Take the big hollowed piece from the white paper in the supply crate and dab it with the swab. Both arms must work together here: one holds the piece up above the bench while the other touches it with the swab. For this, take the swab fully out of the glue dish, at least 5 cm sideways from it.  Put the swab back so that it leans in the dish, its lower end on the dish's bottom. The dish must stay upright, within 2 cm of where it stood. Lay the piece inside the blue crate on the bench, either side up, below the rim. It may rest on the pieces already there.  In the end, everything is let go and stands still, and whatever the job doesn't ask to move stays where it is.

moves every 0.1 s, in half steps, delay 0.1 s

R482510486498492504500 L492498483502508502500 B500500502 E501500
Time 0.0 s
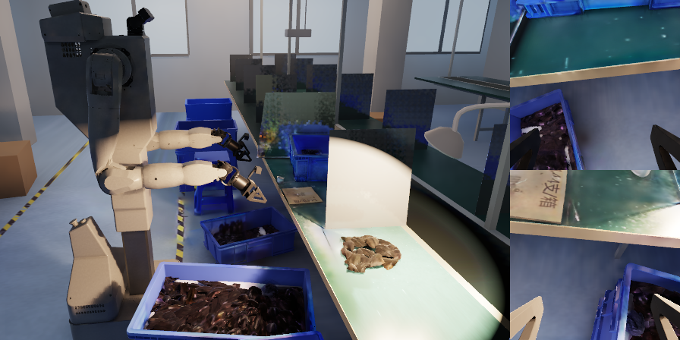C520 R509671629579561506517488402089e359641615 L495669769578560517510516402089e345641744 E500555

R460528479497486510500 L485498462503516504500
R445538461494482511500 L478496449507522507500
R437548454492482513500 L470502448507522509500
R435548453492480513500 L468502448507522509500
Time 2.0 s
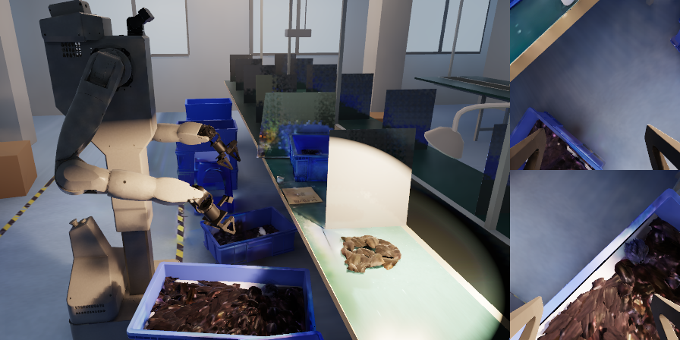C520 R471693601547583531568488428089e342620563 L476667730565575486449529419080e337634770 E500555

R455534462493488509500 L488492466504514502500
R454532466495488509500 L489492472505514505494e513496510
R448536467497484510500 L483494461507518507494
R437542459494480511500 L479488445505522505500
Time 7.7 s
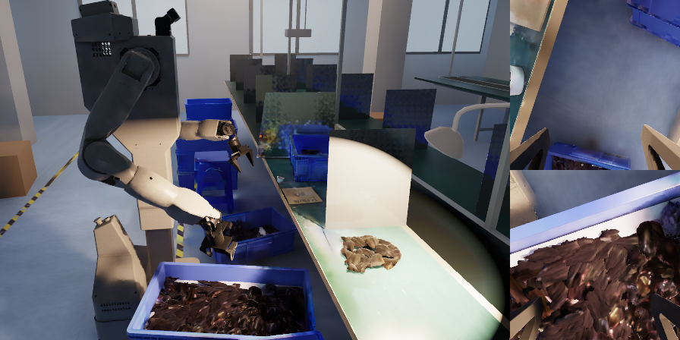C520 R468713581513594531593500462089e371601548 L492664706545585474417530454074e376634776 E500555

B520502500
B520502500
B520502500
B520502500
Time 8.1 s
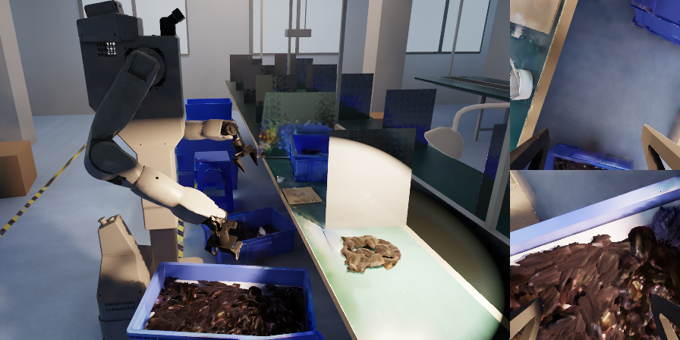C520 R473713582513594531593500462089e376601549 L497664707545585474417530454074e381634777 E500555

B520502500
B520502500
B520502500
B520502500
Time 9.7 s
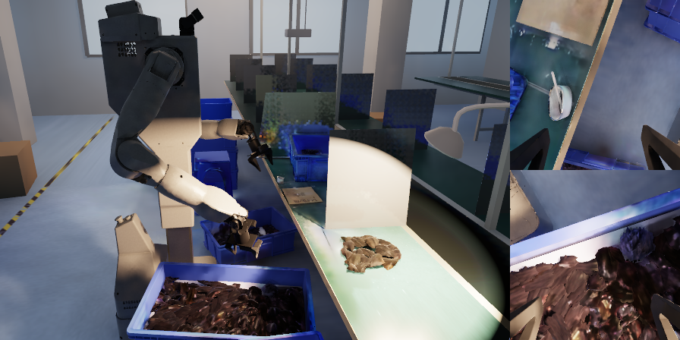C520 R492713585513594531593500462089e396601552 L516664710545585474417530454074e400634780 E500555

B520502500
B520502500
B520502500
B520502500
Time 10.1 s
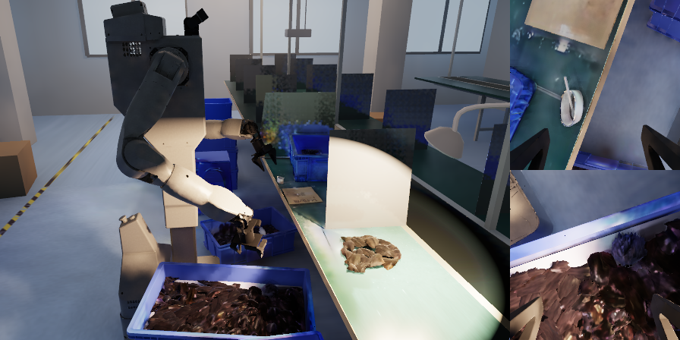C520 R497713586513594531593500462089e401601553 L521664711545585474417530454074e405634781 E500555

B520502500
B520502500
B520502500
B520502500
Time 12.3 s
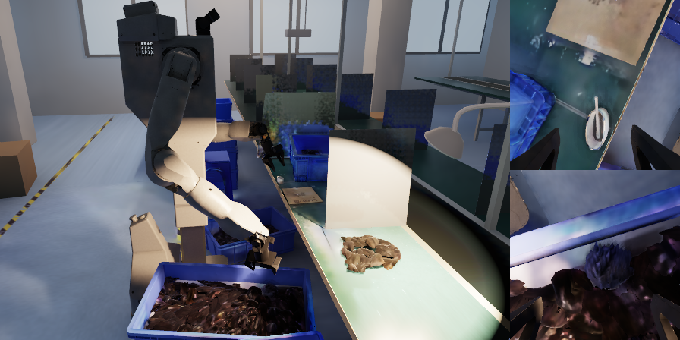C520 R511734586511594533594501465089e420613565 L533665711546585475419529449057e412638772 E500555

R512526504502500500500 L497508492498496500494
R510528501 L490508485496498503494
R513528494 L496508497e480508453
R510522501 L498508500e478508441
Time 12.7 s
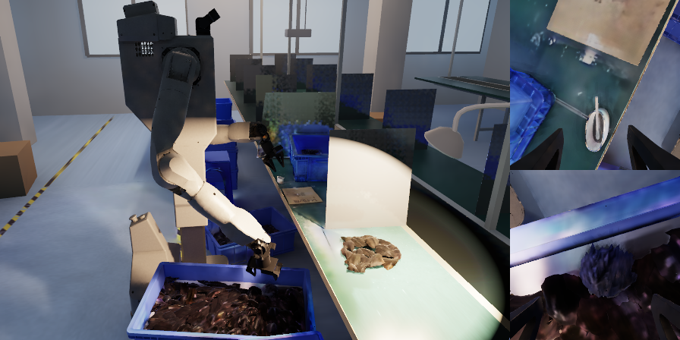C520 R512740586511594534594502465089e424617569 L533666711547585476420529448051e408639764 E500555

R507518505 L497508492500496500500
R506518503 L490508485
R506516501 L494508499e482504453
R506514501502498500500 L498506502e480504439
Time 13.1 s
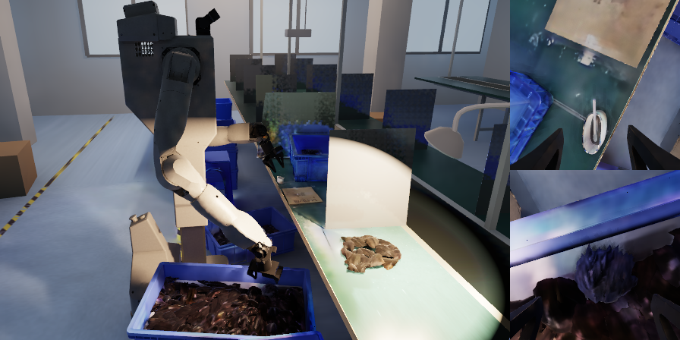C520 R513744586511593534594502465089e427620572 L533667711547585477420529447051e406640756 E500555

R506514503 L497506492
R506510501 L492506485496500501500
R506504503 L501504510e489500464
L502504516e491500464
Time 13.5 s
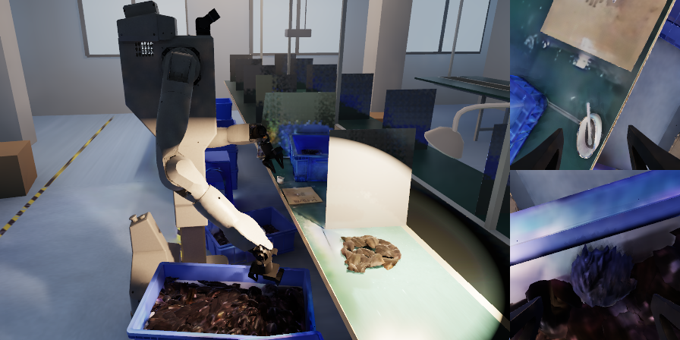C520 R514746586511593535594502465089e429621573 L533667710547585476421529446051e404641750 E500555

L499500496
L497500490
hold
hold
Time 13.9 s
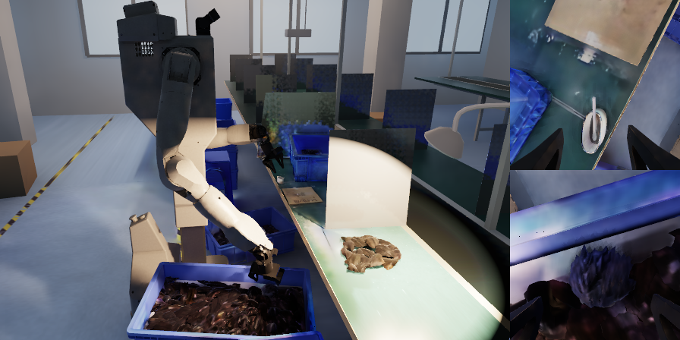C520 R514746586511593535594502465089e429621574 L533668710547585477421529446051e403641747 E500555

hold
hold
hold
hold
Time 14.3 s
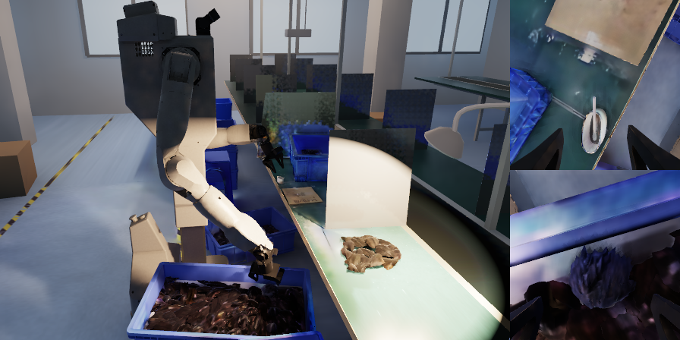C520 R514746586511593535594502466089e429621574 L533668710547585477421529445051e402641746 E500555

hold
R502506502500502500500 L502504498502500500476
R503510504 L504508499502500500476
R505512509498504500500 L506508497500500500487e499500460
R507510509 L506506497e496500451
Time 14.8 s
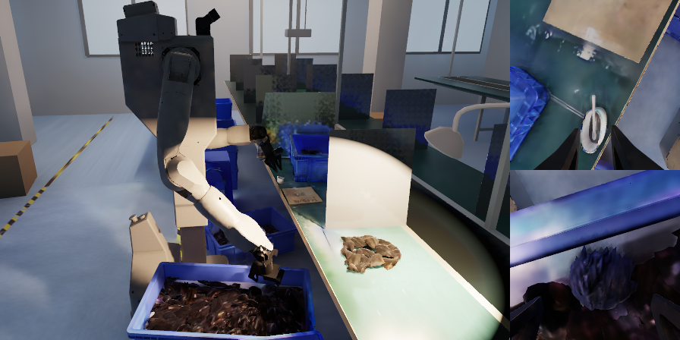C520 R514748586510593535594503465089e430622575 L533669711547585478421529446026e402641745 E500555

R507510507 L505506491
R508512503498504500500 L502508486
R510512503 L504510497
R507510505500504498500 L506506497e503500478
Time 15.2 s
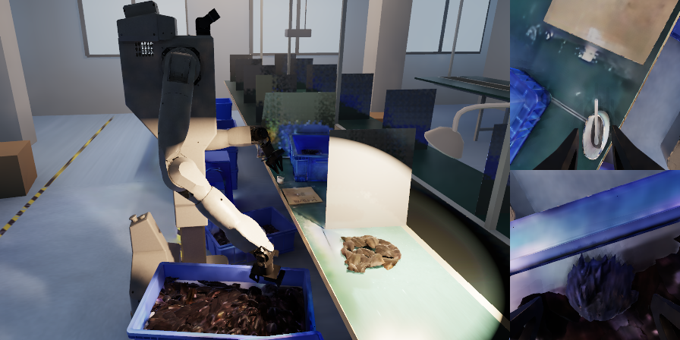C520 R515750588511593534593502463089e431623577 L534671711547585478421529445026e402641739 E500555

R504510503 L509506495e505500476
R500512500 L509506491
R502510498 L509508495
R504510501 L510510497
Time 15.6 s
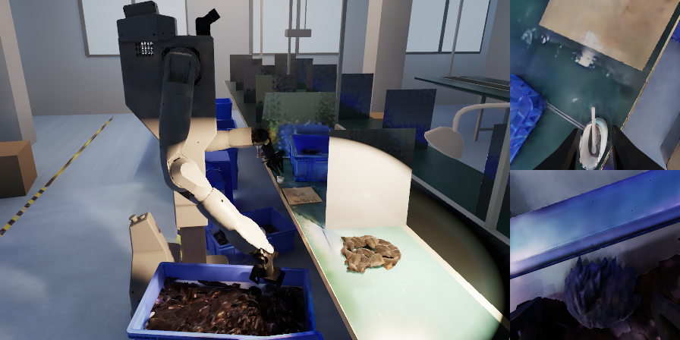C520 R515752588512593534593502462089e432624579 L535672709547585477421529446026e403641736 E500555

R504508501 L510510497
R504508499 L510508497
R502506498 L511506495
R502506498 L513506496
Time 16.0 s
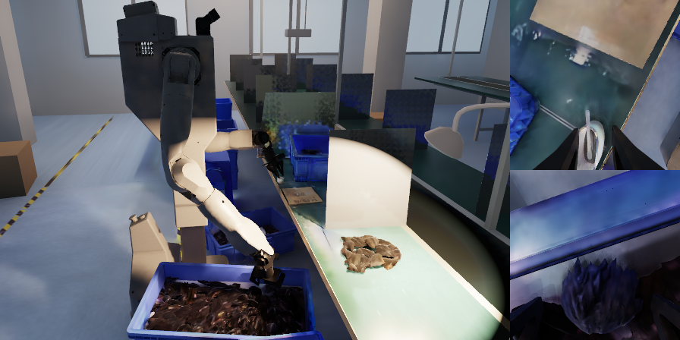C520 R515754588512593534593502462089e433625580 L535676709546586478421528446026e403641736 E500555

R502504500 L512504498
R502504500 L514504498
R502504500 L514506498
R502506500 L512504498
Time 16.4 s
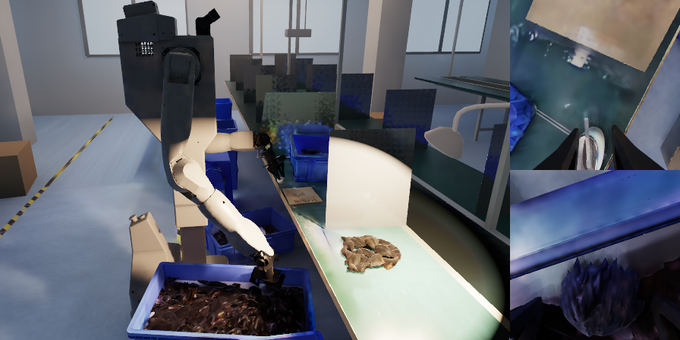C520 R515755588512593534593502462089e434626581 L536678708546586478421528446026e404641735 E500555

R502506500 L512502498
R502506500 L510500497
R504504501 L510498499
R504504499 L508494499
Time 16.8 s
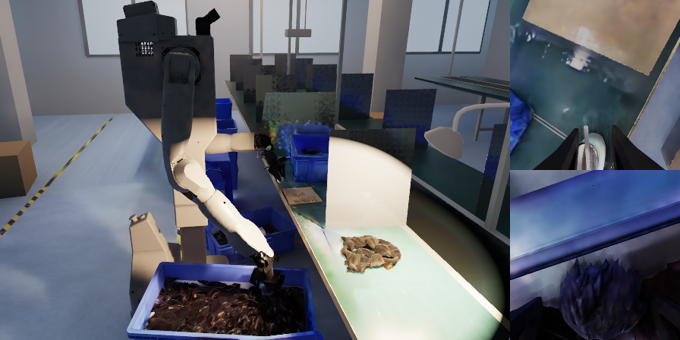C520 R515756588512593534592502462089e434626582 L537680708546586477421528446026e404641734 E500555

R502504498 L508494501
R502506498 L508494501e507502511
R500506500 L506494499e506502513
R502506500 L506496503
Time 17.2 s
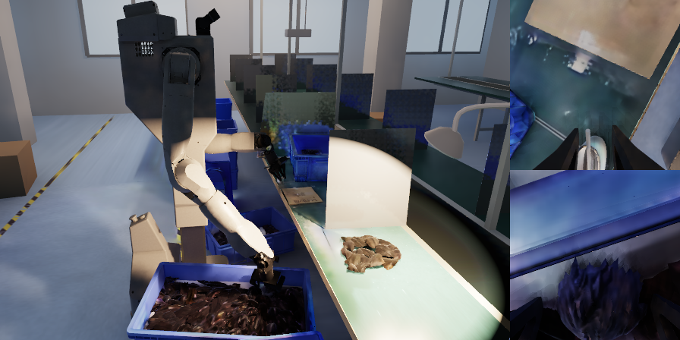C520 R515757588512593534593502462089e435626582 L538679708546585477421528446026e405641734 E500555

R502506500
R500500500500500500500 L500500500
hold
hold
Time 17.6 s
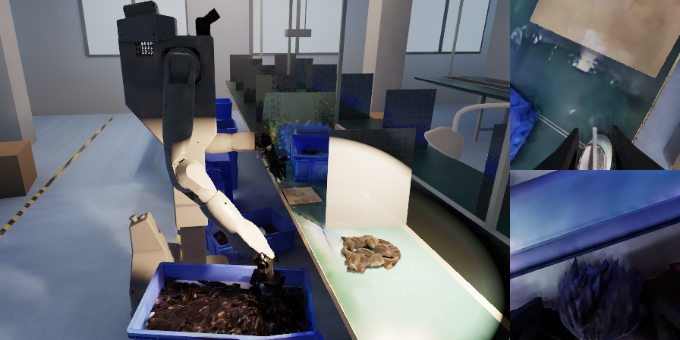C520 R515757588511593535593503463089e436627583 L538679708547585477421529446026e405641735 E500555

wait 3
R504502501
R506504501 L502500500
R504504503500500500495 L502500500500500500495
R504502503500500500495 L502498502500500500495
R506502503500500498490 L500500502500500500490
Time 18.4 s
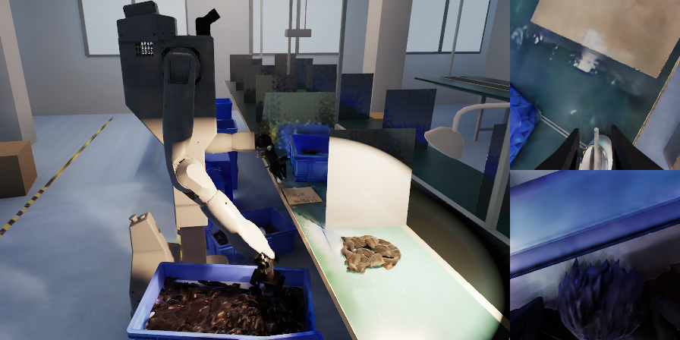C520 R515757588510593535593503463086e436627583 L539679709547585477421529446024e406641736 E500555

R502502502500500500490 L500500500500500500490
R500504502500500500490 L500500500500500500490
R500502502500500500490 L500500500500500500493
R500502502500500500490 L500498500500500500494
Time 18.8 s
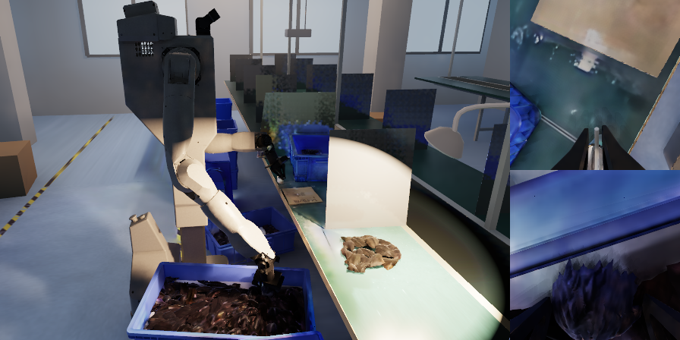C520 R516757588511593535593503463075e437627583 L539679709547585477421529446009e406641736 E500555

R500502502500502500495 L500500500500500500495
R499504504500502500495
R500502502500500500495
R500502502500500500505
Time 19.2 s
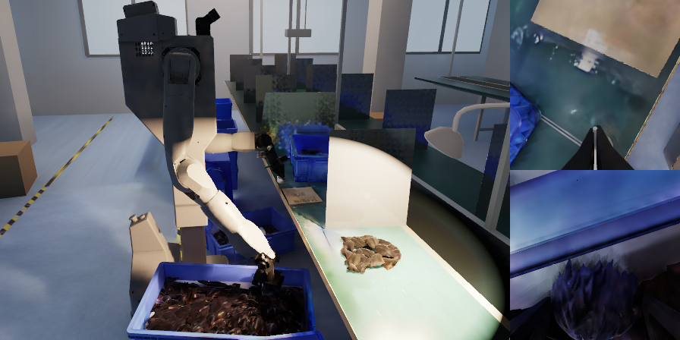C520 R516757588511593535593503463075e436626583 L539679709547585477421529446002e406641736 E500555

hold
L500500500500500500505
R499500504
R499474504 L501480496
R500450502 L503460494
R497416510508500497505 L502436488496502499500
R486396496510500497505 L503422490494504497500
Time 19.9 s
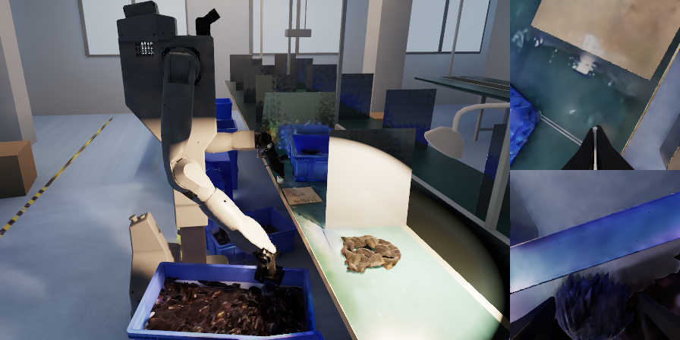C520 R518750592513592537593502463068e433625579 L538675707545586476421527445002e406641736 E500555

R481404493514498498500 L501438494490506497500
R500500500500500500505 L500500500500500500500
R500500500500500500505 L500500500500500500500
R501492520
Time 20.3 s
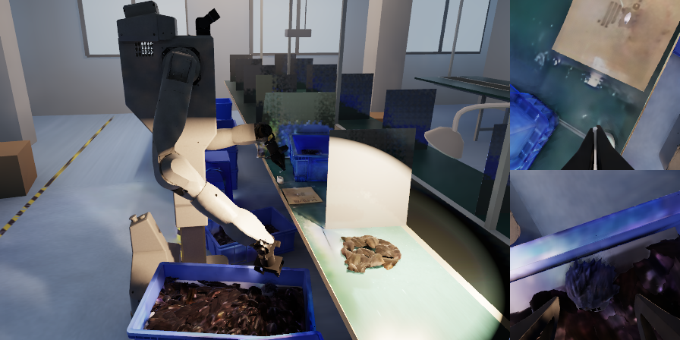C520 R517739589515591539592501462061e425619571 L539666706546584473420527446002e408641738 E500555

R502478516506498499505 L500490500
R498496486
R495498489500500502505
R495500495500500502505
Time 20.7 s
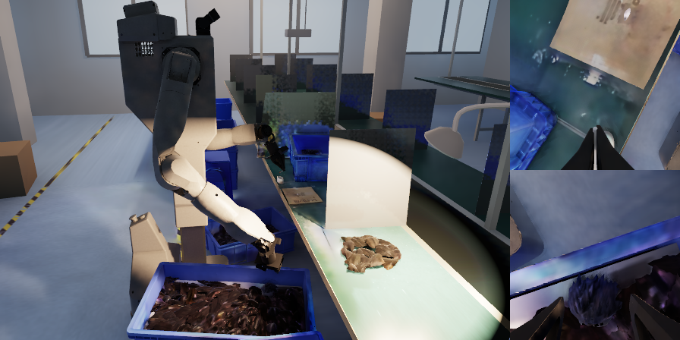C520 R518737593516589542593501462053e425619572 L539666706546585473420526446002e408641738 E500555

R495500495
R497500496500500502505
hold
R500498498500500500505
